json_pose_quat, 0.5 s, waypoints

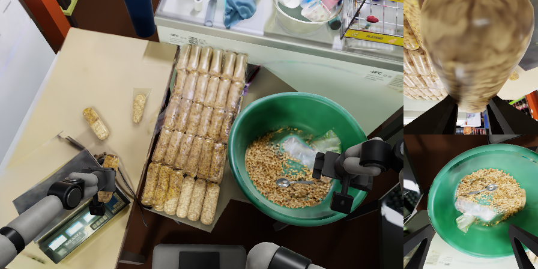R 296 -373 396, -2 -8 -100, 28 96 -8, 89. L 349 290 222, 50 -4 -87, 6 100 -1, 30. Camera 58 -38 1216, 40 2 -92, 3 -100 -2
{"right": {"position": [0.296, -0.373, 0.396], "rotation": [0.006, -0.141, -0.989, 0.040], "gripper": 0.089}, "left": {"position": [0.349, 0.290, 0.222], "rotation": [0.259, 0.028, 0.965, -0.012], "gripper": 0.030}}

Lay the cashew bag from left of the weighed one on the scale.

{"left": {"position": [0.327, 0.427, 0.185], "rotation": [0.255, -0.007, 0.967, 0.000], "gripper": 0.018}}
